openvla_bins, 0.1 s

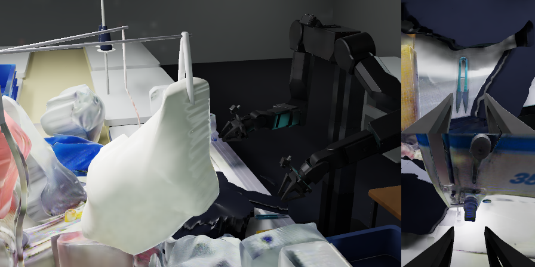R 91 16 2074, -88 45 -16, -33 -32 89, 40. L 280 214 1713, -71 68 18, -9 -34 94, 41. Camera 859, 0 -94 -34

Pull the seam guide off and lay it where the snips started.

124 129 127 128 128 128 102 128 128 128 128 129 128 107
